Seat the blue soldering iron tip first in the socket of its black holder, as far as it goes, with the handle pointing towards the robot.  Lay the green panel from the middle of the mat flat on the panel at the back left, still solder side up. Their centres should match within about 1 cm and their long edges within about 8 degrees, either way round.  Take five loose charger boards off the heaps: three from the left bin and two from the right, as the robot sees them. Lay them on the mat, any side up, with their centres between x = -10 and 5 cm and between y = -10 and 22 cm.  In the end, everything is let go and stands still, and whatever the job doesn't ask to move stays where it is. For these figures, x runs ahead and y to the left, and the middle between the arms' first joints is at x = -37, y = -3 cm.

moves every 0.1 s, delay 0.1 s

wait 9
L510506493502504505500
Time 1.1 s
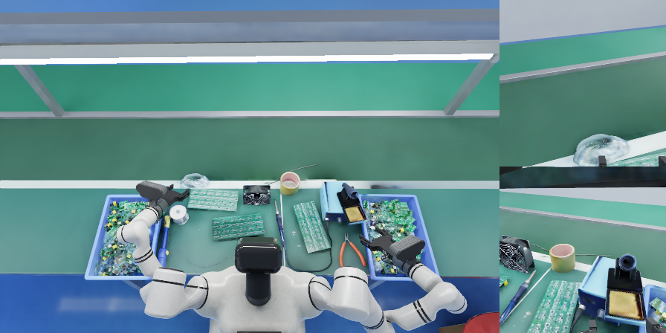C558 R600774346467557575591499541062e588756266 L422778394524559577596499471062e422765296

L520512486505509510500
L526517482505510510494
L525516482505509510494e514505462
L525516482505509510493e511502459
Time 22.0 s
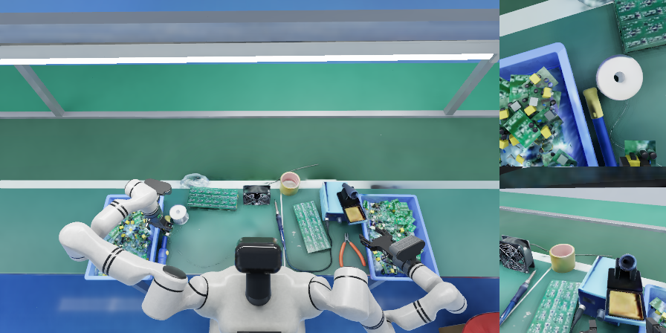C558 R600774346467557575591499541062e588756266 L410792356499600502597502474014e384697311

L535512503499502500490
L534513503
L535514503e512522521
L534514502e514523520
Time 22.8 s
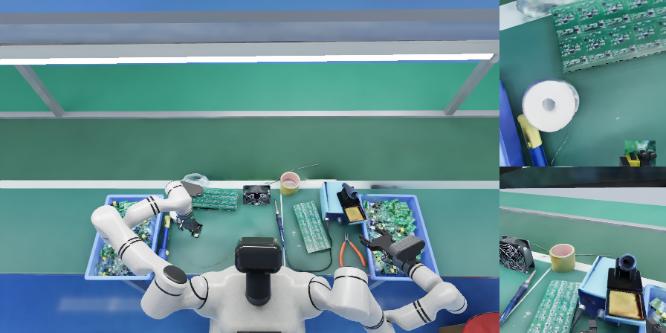C558 R600774346467557575591499541062e588756266 L436803358499600501596501473014e395711328

L534514502
L534514502
L532513501
L528512501
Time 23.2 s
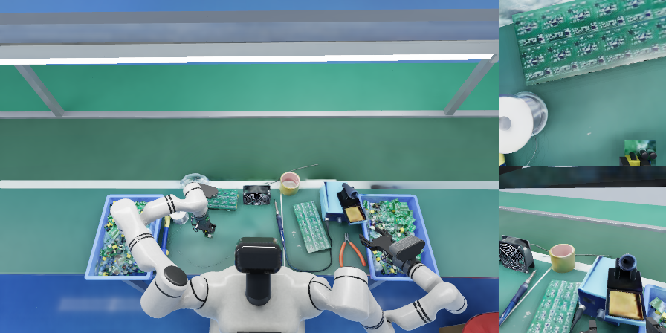C558 R600774346467557575591499541062e588756266 L449808359499600501596501473014e403717335

L522509501e517515507
L515511500e512514504
L510512499
L508511499499501500490
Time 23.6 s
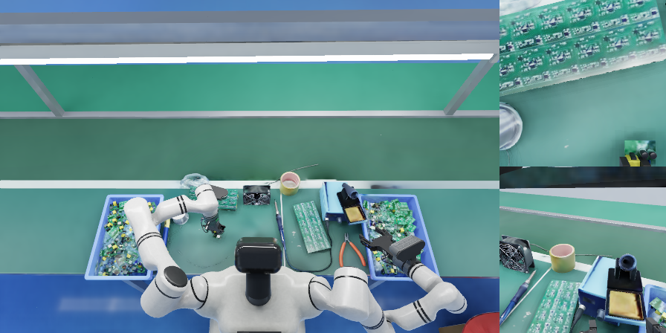C558 R600774346467557575591499541062e588756266 L456813360499600501596501472014e410722338

L507509500
L505507499
L503506499
L503507499
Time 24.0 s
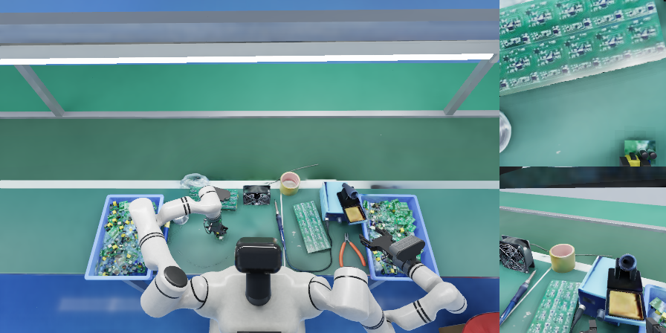C558 R600774346467557575591499541062e588756266 L458816360499600500596501471014e412724339

L502507499
L502507499
L501505499
L501502499500500499521
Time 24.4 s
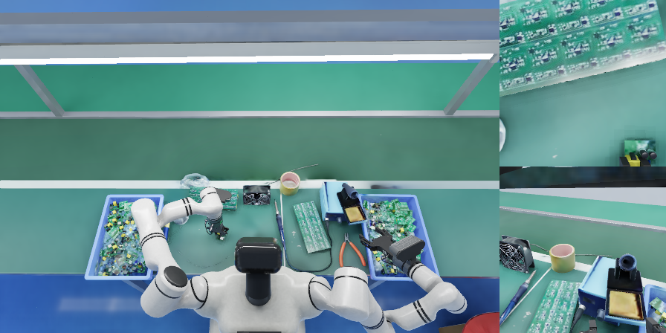C558 R600774346467557575591499541062e588756266 L459818360499600500596501471014e413725339

L501501499500500500521
L500500499500500500517
hold
hold
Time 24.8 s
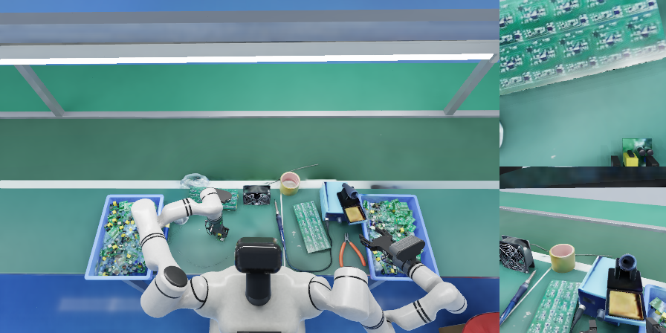C558 R600774346467557575591499541062e588756266 L459819360499600500596501472033e413725339

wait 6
L494480499500501500500
L489459499500502500500
L471457500500505501500
L458465496500508502500
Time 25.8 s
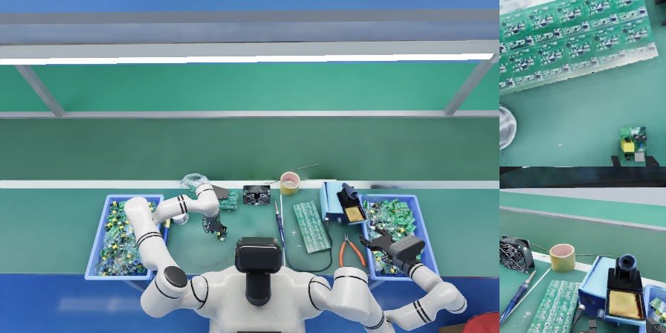C558 R600774346467557575591499541062e588756266 L456809359500600500595500468033e409720338

L454473494500506503500
L460475495500505502500e474484480
L464480496499504501500e478488480
L465485494499504502500
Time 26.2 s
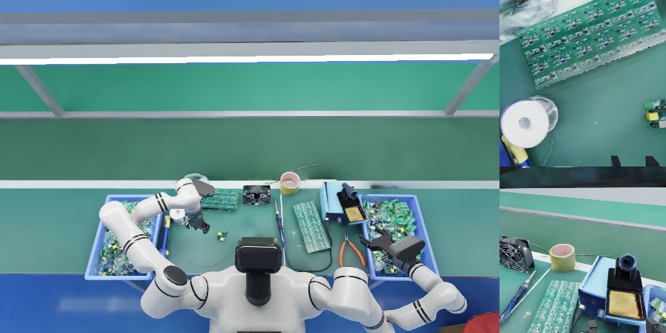C558 R600774346467557575591499541062e588756266 L441797357498600500591501458033e397711331

L466488494499505502500
L467490495500506501500
L466493495500505501500
L466495495499505501500
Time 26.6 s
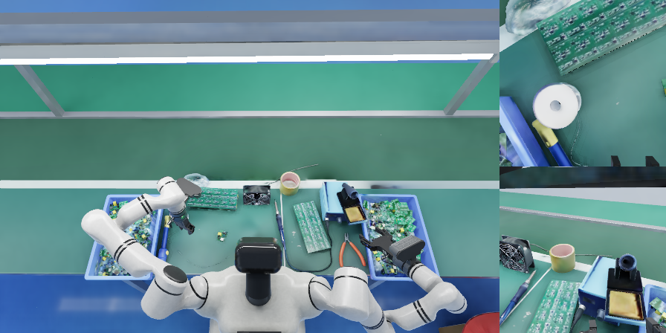C558 R600774346467557575591499541062e588756266 L427793355497600499586502449033e390706323

L466497495499506501500
L465498495500506501500
L465498494500505502500
L465498494499505502500e491498479
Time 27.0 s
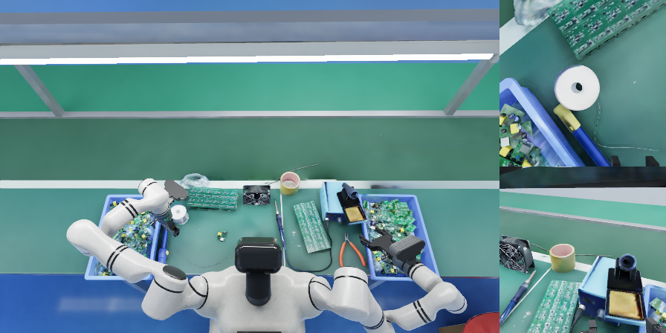C558 R600774346467557575591499541062e588756266 L414792353495600499580503440033e385703314

L467498495499506501500e492500480
L465500493499505501500
L465499493500505501500
L466498494500506501500
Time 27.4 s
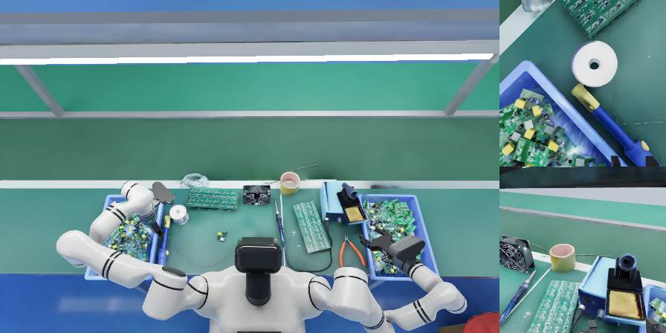C558 R600774346467557575591499541062e588756266 L400791351494600499573504432033e382701307

L469499494499505501500
L474499495499504501500
L480499497500503501500
L489499499
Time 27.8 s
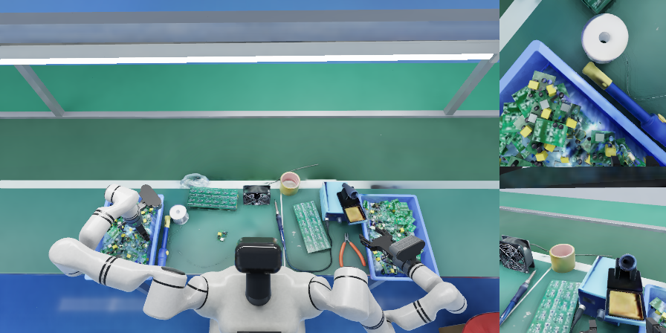C558 R600774346467557575591499541062e588756266 L389791349492600498567504426033e380699301

L491499499500501500500
L490499499
L489499498500501500500
L492500499
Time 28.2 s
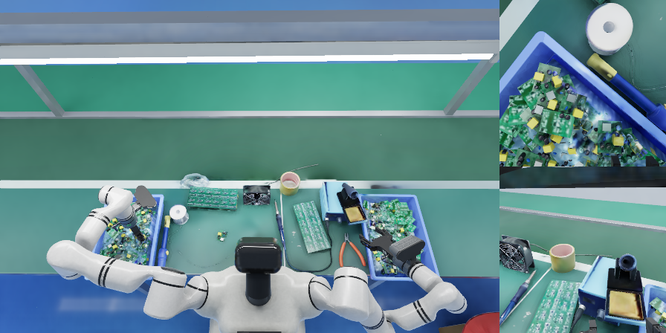C558 R600774346467557575591499541062e588756266 L384790348492600499565504424033e380699299

L493500499500501500500
L494499500
L493499500500501500500
L494499499
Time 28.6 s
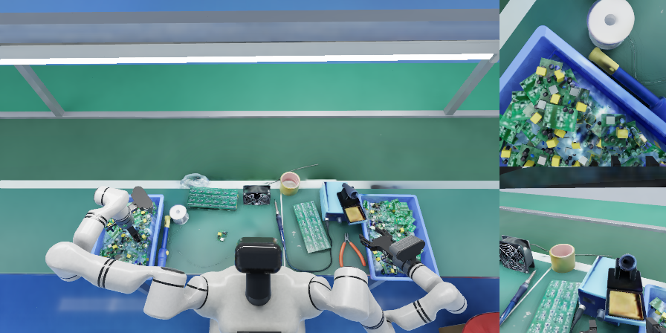C558 R600774346467557575591499541062e588756266 L381790348492600499564504423033e379698298

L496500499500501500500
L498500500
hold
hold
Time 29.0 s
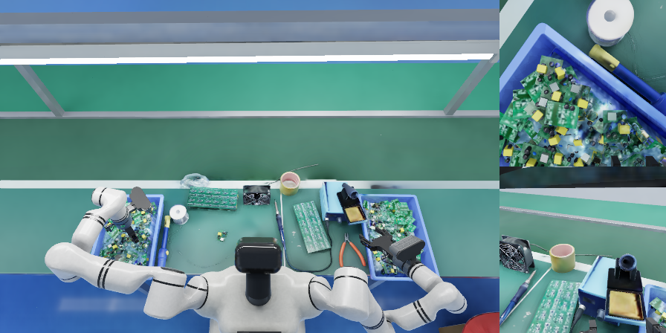C558 R600774346467557575591499541062e588756266 L380790347491600499562504422033e379698298

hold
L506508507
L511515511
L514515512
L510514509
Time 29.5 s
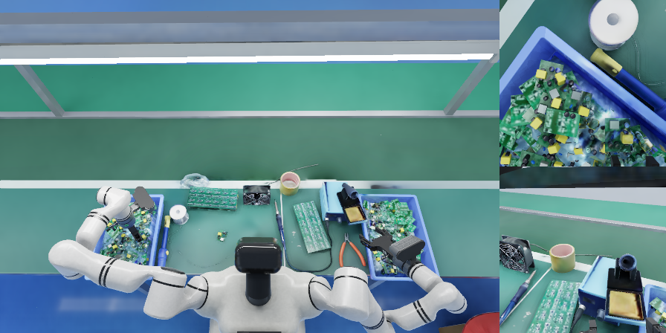C558 R600774346467557575591499541062e588756266 L382794350491600499563504422033e380701300

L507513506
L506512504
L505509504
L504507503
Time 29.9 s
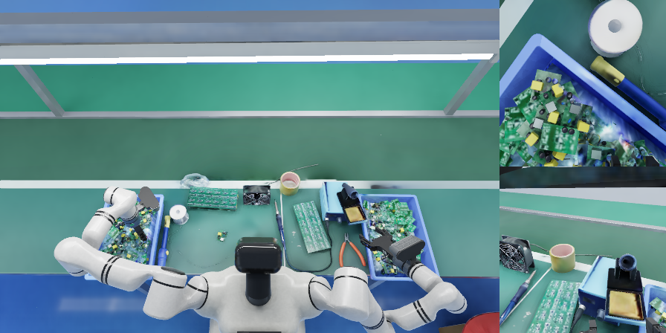C558 R600774346467557575591499541062e588756266 L384798352491600499563504422033e380705303

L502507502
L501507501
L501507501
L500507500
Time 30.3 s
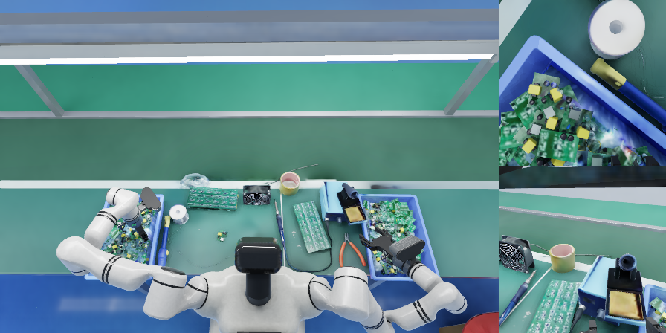C558 R600774346467557575591499541062e588756266 L385801353491600499563505422033e381706304

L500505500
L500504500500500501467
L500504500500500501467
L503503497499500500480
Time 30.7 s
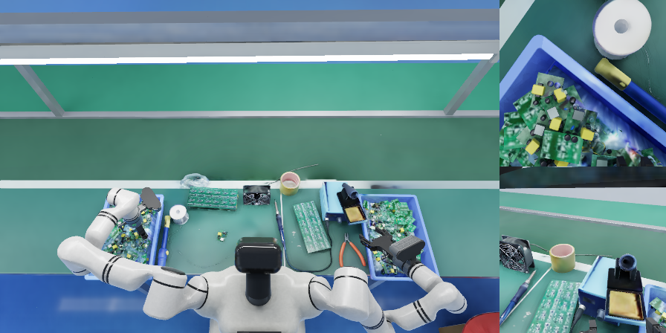C558 R600774346467557575591499541062e588756266 L384802353490600500563506422011e381707304

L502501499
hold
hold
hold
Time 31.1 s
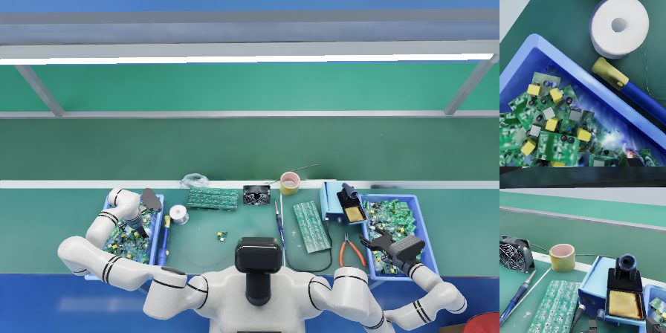C558 R600774346467557575591499541062e588756266 L385802353491600499563505422000e381707304

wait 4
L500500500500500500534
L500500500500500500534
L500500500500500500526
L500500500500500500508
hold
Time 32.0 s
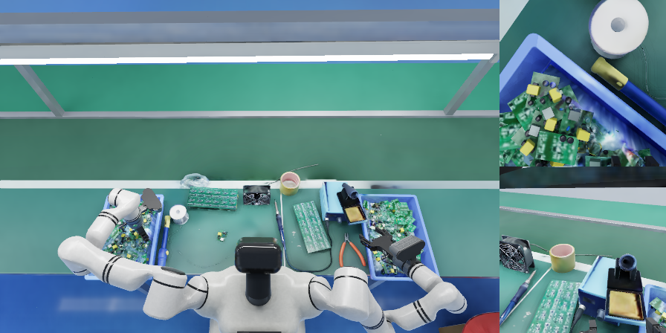C558 R600774346467557575591499541062e588756266 L385802353491600499563505422033e381707304

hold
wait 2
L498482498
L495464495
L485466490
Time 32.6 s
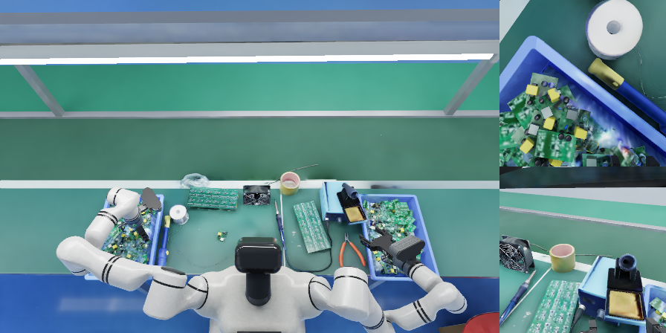C558 R600774346467557575591499541062e588756266 L385798352491600499563504422034e380705303

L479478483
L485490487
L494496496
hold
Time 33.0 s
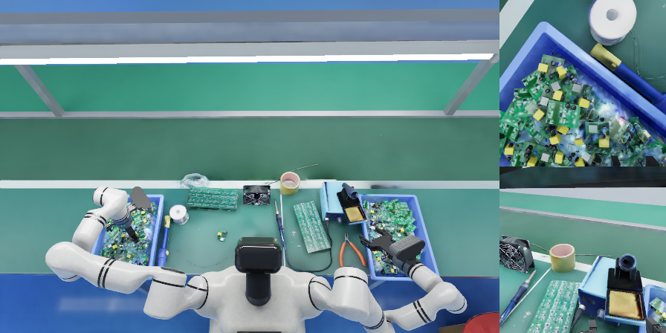C558 R600774346467557575591499541062e588756266 L380790348491600498563505422034e380699299

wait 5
L496507509498500495500
L493513516497500490500
L497514517497498490500
L502514512497499493500
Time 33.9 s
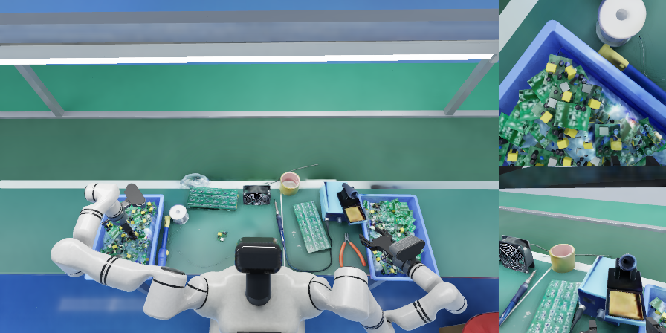C558 R600774346467557575591499541062e588756266 L376793352498600496563498423034e380702303

L503513509498500495500
L502511506499500496500
L500509505499499496500
L500508504499500497500
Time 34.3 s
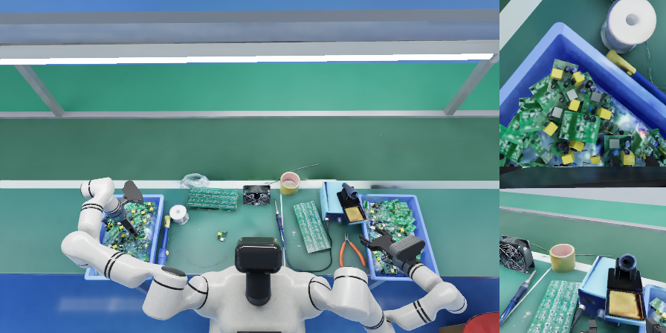C558 R600774346467557575591499541062e588756266 L376797355505600494564492423034e382707309

L503507502
L503507500
L501507499
L500508498
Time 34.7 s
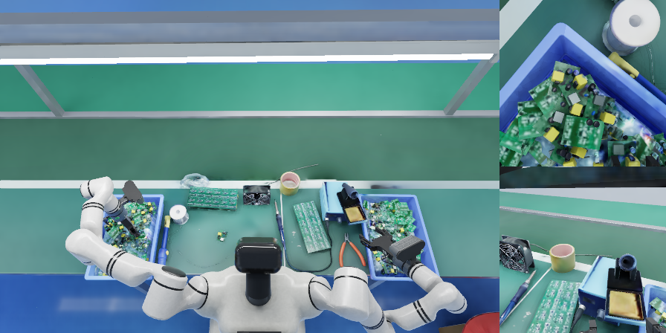C558 R600774346467557575591499541062e588756266 L377800356507600494563491423034e383709311

L500506499
L500504499499500500466
L500502499499500500466
L501501500500500500479
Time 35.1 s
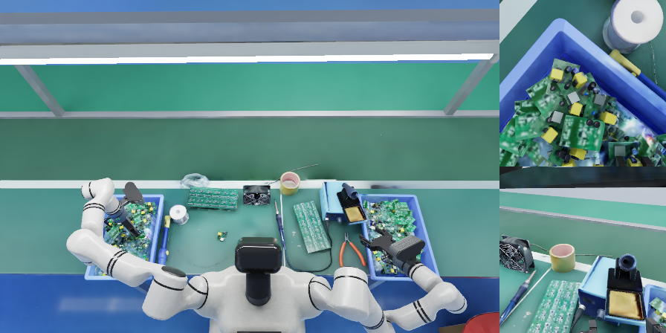C558 R600774346467557575591499541062e588756266 L377801355507599493563490423018e383710311

L500500501500500500487
L500500500500500500487
L500500500500500500487
hold
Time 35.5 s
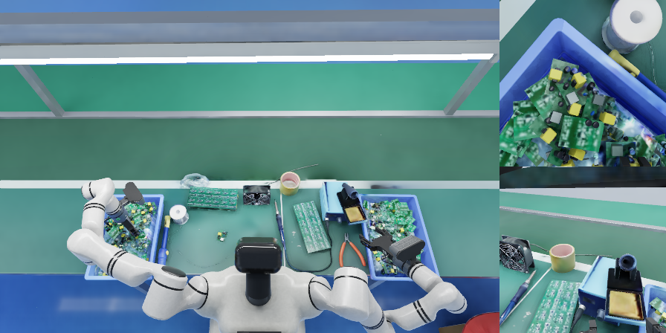C558 R600774346467557575591499541062e588756266 L377802356507599493563490423014e384710311

hold
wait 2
L502484502
L504467504
L517471508501500501490
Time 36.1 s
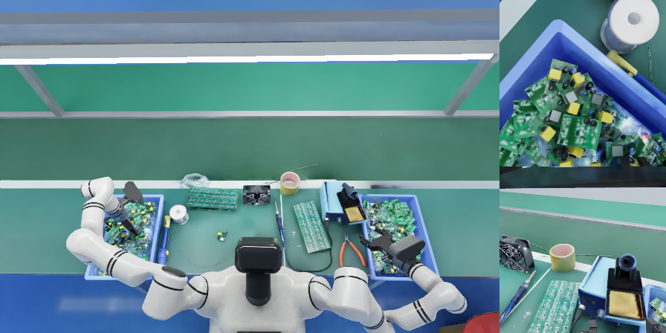C558 R600774346467557575591499541062e588756266 L377798356507599492563489423014e383709311

L528485507
L535494505501502501490
L534495506
L533497507
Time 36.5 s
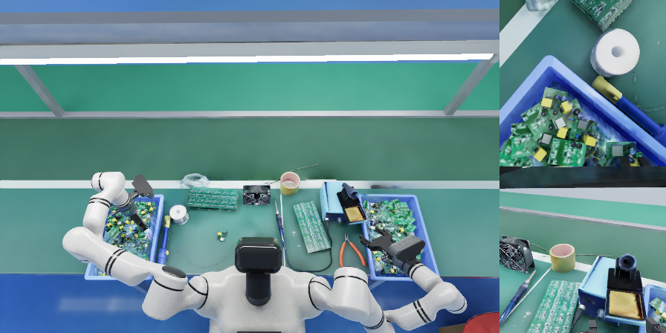C558 R600774346467557575591499541062e588756266 L389792358506600494564491424014e383705312

L533498508501501501490
L535500507
L535501508501502501490e506510511
L535504508e507513513
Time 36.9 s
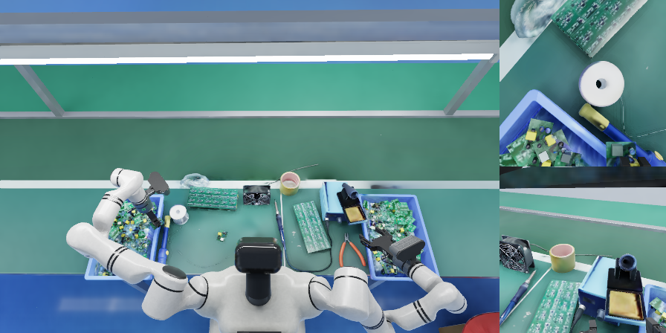C558 R600774346467557575591499541062e588756266 L402791362504600495564494424014e385706315

L536507506501501500490
L534510506
L533512507501502501490
L534514508
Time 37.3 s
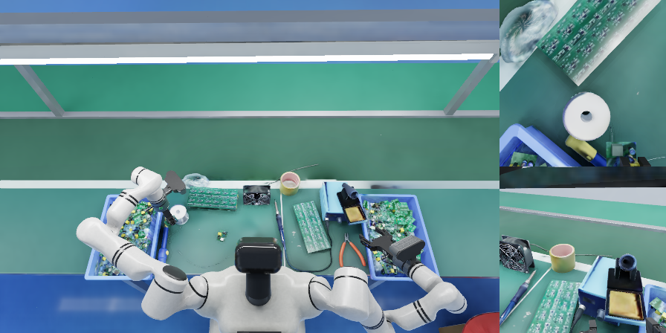C558 R600774346467557575591499541062e588756266 L415794364503600497564495424014e389710321

L534514508
L533515507501501500490
L533515507
L534515506501502500490
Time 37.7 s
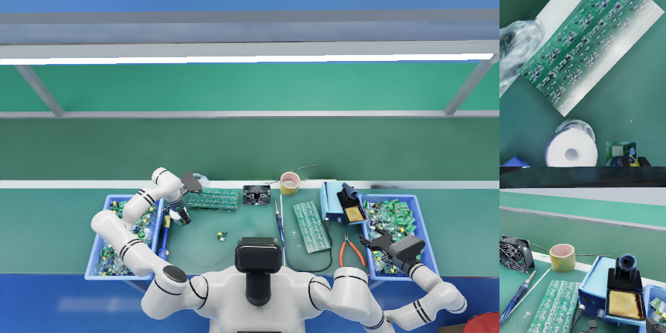C558 R600774346467557575591499541062e588756266 L428800367502600498564497423014e395715328

L534515507
L534515507500502501490e524518516
L534514507e526518516
L533515505500501500490
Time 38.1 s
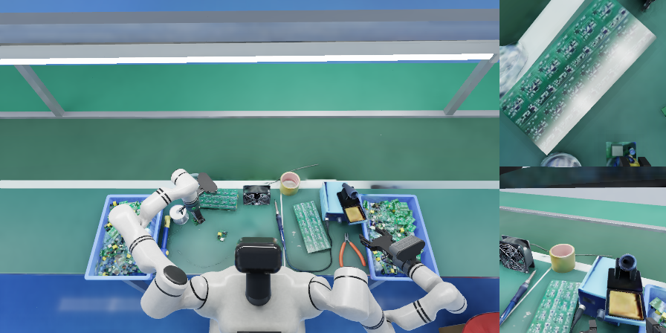C558 R600774346467557575591499541062e588756266 L440806371501600499563499423014e403721334

L528513504
L522510503501501500490
L515510502
L510512500
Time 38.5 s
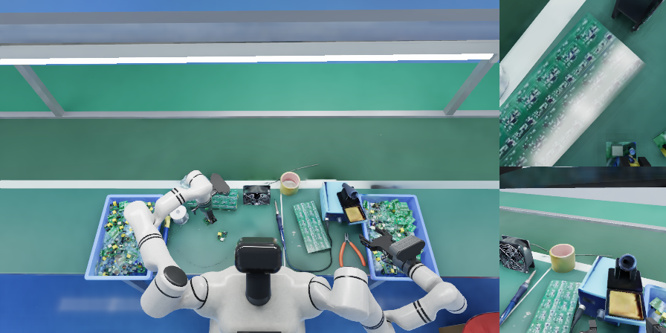C558 R600774346467557575591499541062e588756266 L450811373501600500563500422014e411725338

L508511500
L507509500
L504504500
L503504500
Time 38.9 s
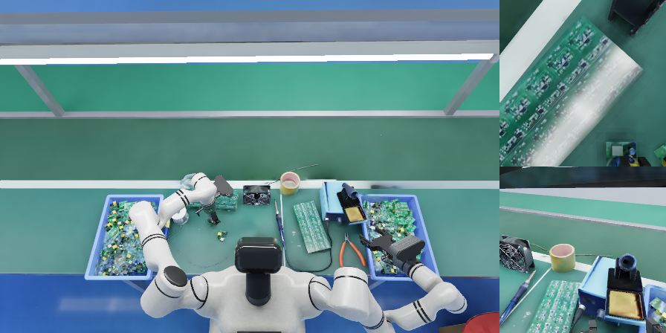C558 R600774346467557575591499541062e588756266 L453815373501600500563500422014e413728338

L502505500
L502506499
L502506499
L502507499
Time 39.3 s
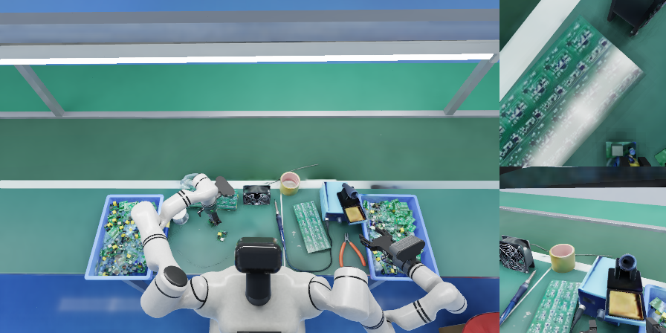C558 R600774346467557575591499541062e588756266 L454817373501600500563500422014e414728338

L502505499
L501502498500500501521
L500501499500500501521
L500500499499501500517
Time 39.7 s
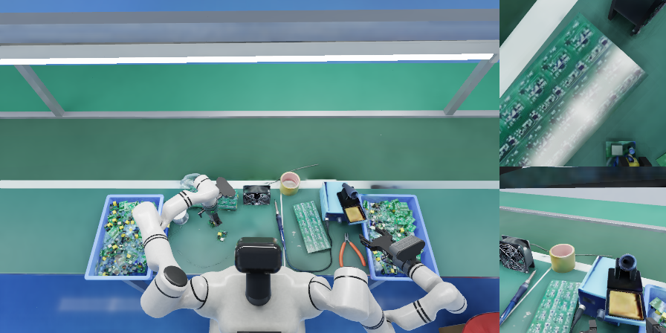C558 R600774346467557575591499541062e588756266 L454818373500600501563500423023e415729338

hold
hold
hold
hold
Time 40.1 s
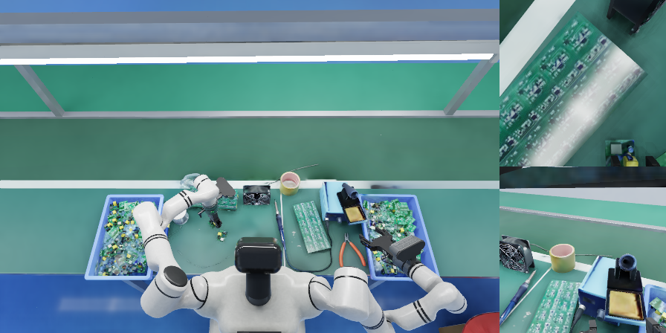C558 R600774346467557575591499541062e588756266 L454819373500600500563500422033e414729338

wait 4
L494479497501497500500
L487458494501494500500
L468456491501488500500
L454464486501483500500
L452473484501483501500
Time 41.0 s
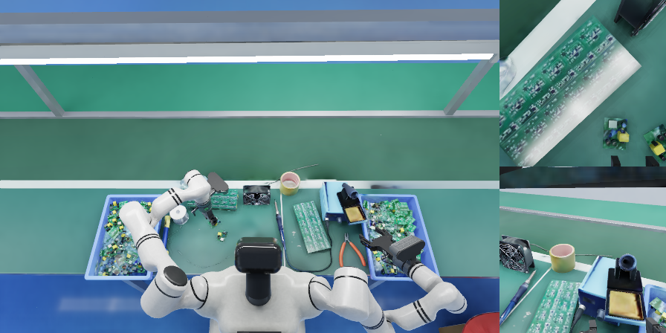C558 R600774346467557575591499541062e588756266 L448804370502600501572499430033e407723336

L459477486501486501500
L464483487501487500500e475493476
L464487487501486500500e477496475
L464492484500485500500
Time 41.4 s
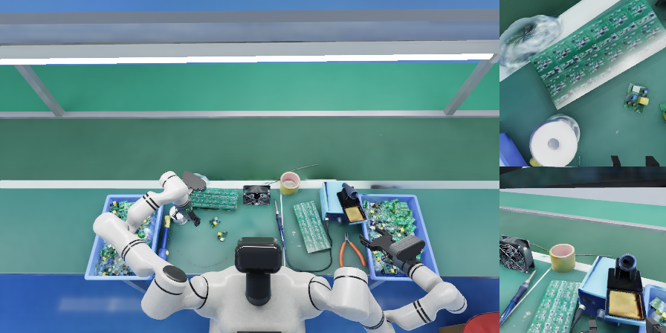C558 R600774346467557575591499541062e588756266 L433795364502600503584500446033e394718326

L464494485500485500500
L464497485500485500500
L464499485501484500500
L464501485501484500500
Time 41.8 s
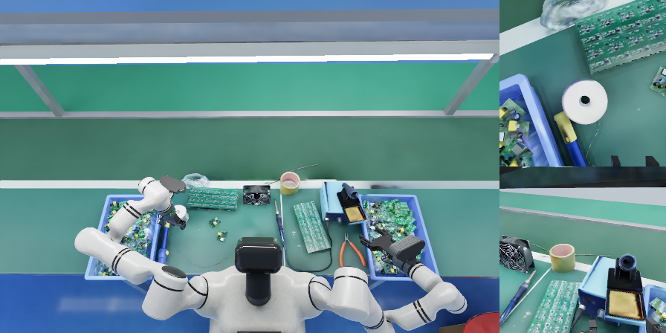C558 R600774346467557575591499541062e588756266 L419792359503600505594499466033e386716314

L464502485500484500500
L465502485500484500500
L465502485501483500500
L464502484501483500500e493500469
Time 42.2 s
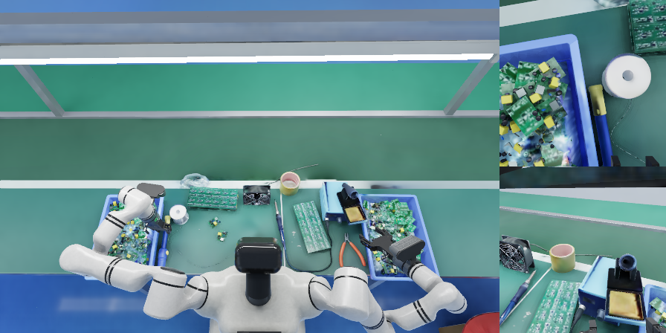C558 R600774346467557575591499541062e588756266 L405793354502600507599499488033e381714302

L464502484500484500500e495501471
L465503483500484499500
L465502484501484499500
L465502483500484500500
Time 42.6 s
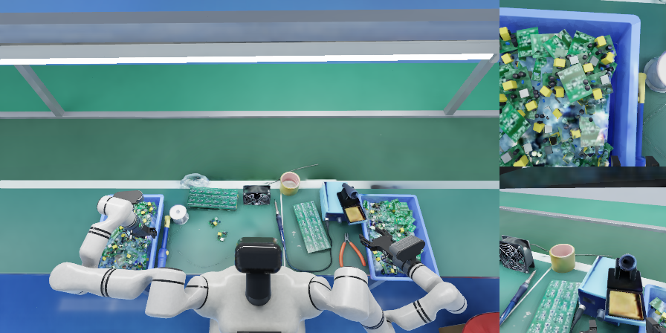C558 R600774346467557575591499541062e588756266 L392793348502600509599497511033e379713291

L466502484500484500500
L466502485501484500500
L465502484501484499500
L469501485500486499500
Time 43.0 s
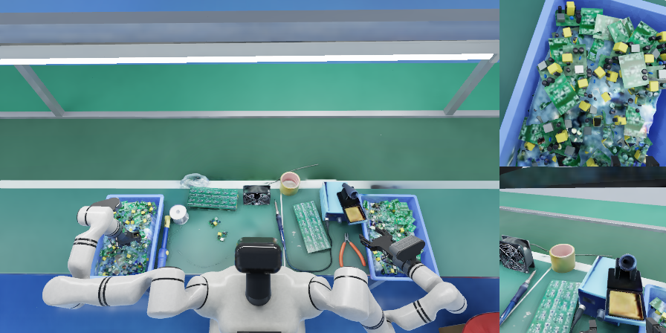C558 R600774346467557575591499541062e588756266 L378794343500599510594496533033e378712283

L474501488500488500500
L480501491501490500500
L488501494500494500500
L490501495500495500500e501505497
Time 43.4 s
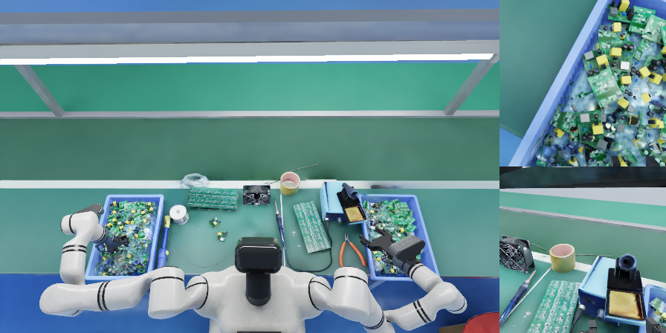C558 R600774346467557575591499541062e588756266 L368794339499599511588495547033e379712278

L489500496500495500500e501505497
L490502493500495500500
L492501494500496500500
L492501496500497500500
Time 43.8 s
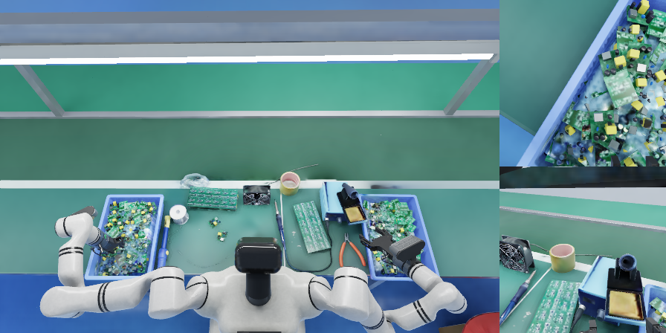C558 R600774346467557575591499541062e588756266 L364794337499599511585495553033e379713278

L493501497500497500500
L494501497500497500500
L494501497500497500500
L494501497
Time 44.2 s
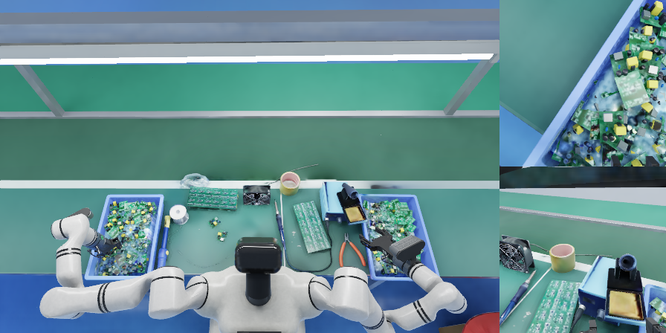C558 R600774346467557575591499541062e588756266 L362794336498599511583495556033e379712277

L497500498
hold
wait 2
L494507508
L490513515
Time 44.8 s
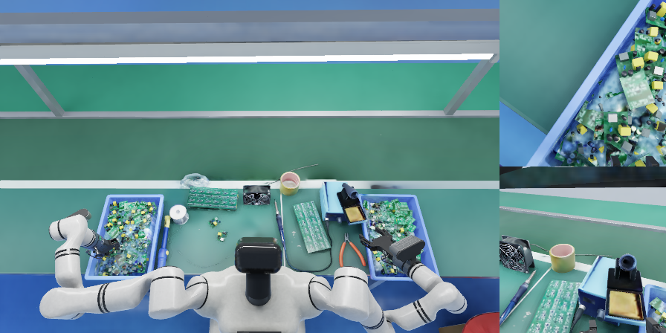C558 R600774346467557575591499541062e588756266 L360795336498599511582495557033e379713278

L491512517
L495511513
L496511509
L497510507
